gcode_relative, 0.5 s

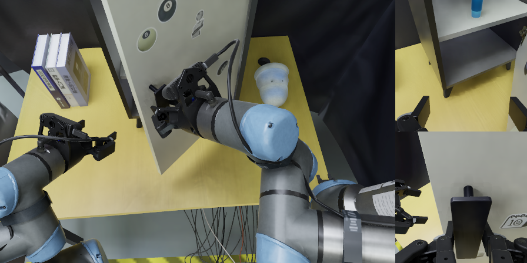R 342 12 535, 59 57 -58, 69 -72 0, 33. L 372 186 401, 74 -36 -57, -44 -90 0, 88. Camera -33 -44 1088, 48 -2 -87, -6 -100 -1

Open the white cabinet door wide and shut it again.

T1 G91 G1 X19.7 Y21.2 Z0.0 A0.0 B-0.2 C-4.9 S0.0
